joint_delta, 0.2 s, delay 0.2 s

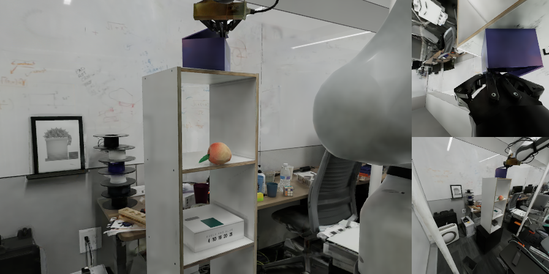R joints -13 -17 6 -116 -44 142 58, 618 -140 410, 64 -52 -56, 64 77 2, 5. Camera -154 366 184, 86 -49 -10, -50 -87 0

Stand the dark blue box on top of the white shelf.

R499500501498498502503525
